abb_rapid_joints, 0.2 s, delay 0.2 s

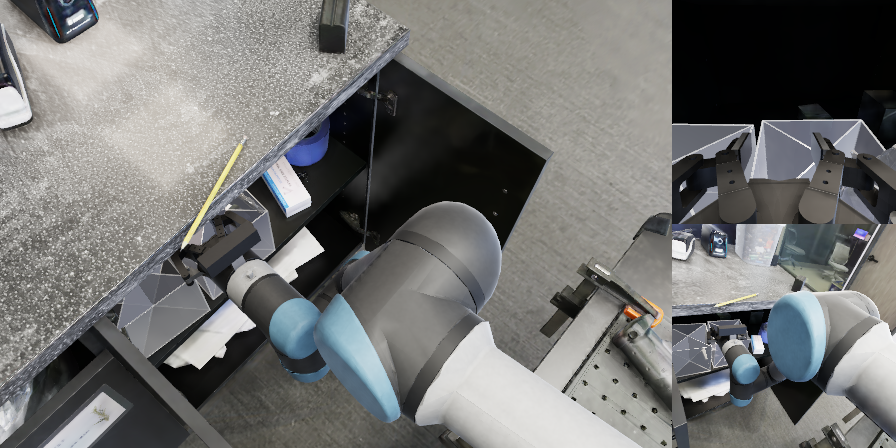R joints -178 7 62 -234 -97 2, 820 131 190, 96 -9 -26, -9 -100 0, 54. Camera 309 348 1154, 31 -35 -88, -74 -67 0
MoveAbsJ [-178.1,7.2,62.0,-233.9,-97.0,2.1], vmax, fine, tool0;
g_MoveTo 53.6;

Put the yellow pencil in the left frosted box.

MoveAbsJ [-173.3,-7.0,93.2,-242.7,-107.9,8.1], vmax, fine, tool0;
